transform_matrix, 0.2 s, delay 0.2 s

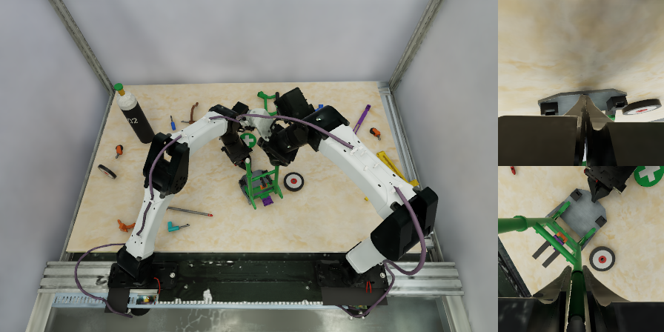R 272 -83 222, 21 53 -82, 92 -38 -1, 12. L 350 -6 15, -14 -26 -96, 52 -84 15, 0. Camera -158 -46 946, 49 4 -87, 1 -100 -4
right matrix: 0.315 0.925 0.213 0.272 0.756 -0.380 0.533 -0.083 0.574 -0.006 -0.819 0.222; gripper: 0.012
left matrix: 0.844 0.518 -0.140 0.350 0.473 -0.842 -0.261 -0.006 -0.253 0.154 -0.955 0.015; gripper: 0.000

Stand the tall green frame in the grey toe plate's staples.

right matrix: 0.303 0.924 0.231 0.274 0.749 -0.381 0.541 -0.081 0.589 0.009 -0.808 0.211; gripper: 0.000
left matrix: 0.846 0.517 -0.135 0.351 0.480 -0.846 -0.234 -0.001 -0.235 0.134 -0.963 0.011
